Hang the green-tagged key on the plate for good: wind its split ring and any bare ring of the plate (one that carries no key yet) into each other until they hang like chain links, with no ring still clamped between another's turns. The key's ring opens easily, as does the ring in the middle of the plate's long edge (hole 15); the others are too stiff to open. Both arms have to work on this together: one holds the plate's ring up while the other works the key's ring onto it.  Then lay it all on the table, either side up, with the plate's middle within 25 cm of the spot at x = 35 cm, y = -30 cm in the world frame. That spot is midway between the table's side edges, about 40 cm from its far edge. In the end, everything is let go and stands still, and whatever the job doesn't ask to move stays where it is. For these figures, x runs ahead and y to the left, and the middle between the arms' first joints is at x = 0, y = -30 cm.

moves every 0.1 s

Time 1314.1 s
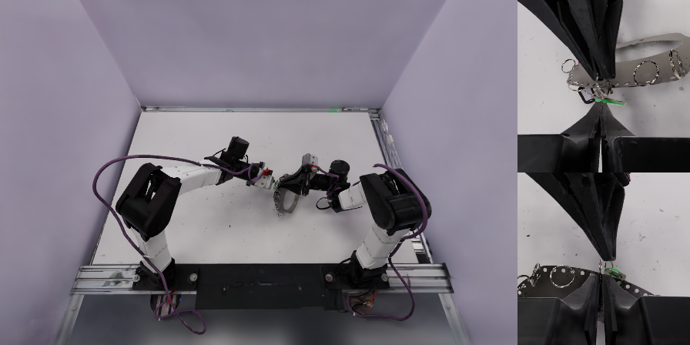C559 R519687349402505518518503598002 L518686354587548493467549419002

L501495500
L501495500
L501495500
L501494500
L501495500
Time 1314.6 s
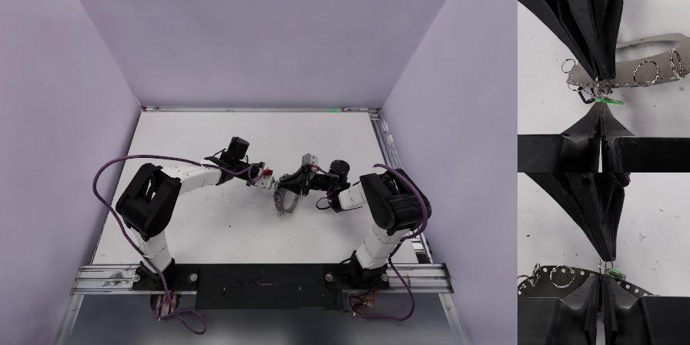C559 R519687349402505518518503598002 L518686354587548493467548419002

L501495500
L501495500
L501495500
L501495500
L500496500
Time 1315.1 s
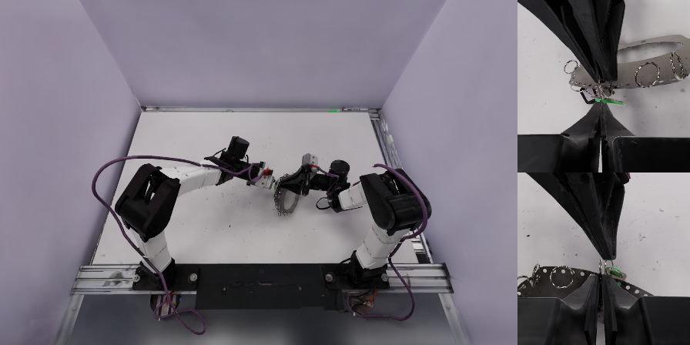C559 R519687349402505518518503598002 L518685354588548494467549419002

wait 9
L500501498
L500501497
L499501496
L498501496
L499500496
